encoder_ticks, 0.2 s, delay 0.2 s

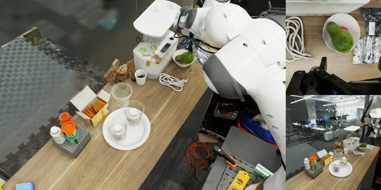R joints 6 42 -51 -106 52 146 106, 535 -471 198, 24 -24 -94, -3 -97 24, 82. Camera 242 396 978, 34 -49 -80, -82 -57 0
2113,2532,1466,842,2641,3714,3253,82

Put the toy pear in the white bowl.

2116,2532,1461,843,2620,3703,3268,81
